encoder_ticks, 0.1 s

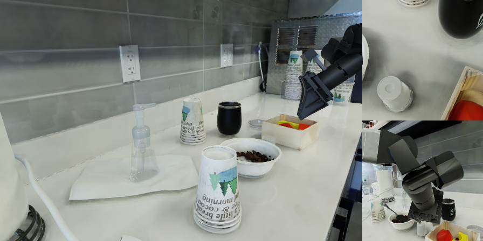R joints -34 102 89 -55 -45 -52, 371 -133 112, 61 45 -65, 50 -86 -11, 46. Camera 72 540 315, 76 -57 -31, -61 -79 -3
1662,3206,3057,1418,1531,1454,46

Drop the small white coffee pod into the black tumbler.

1709,3278,3188,1265,1560,1254,46
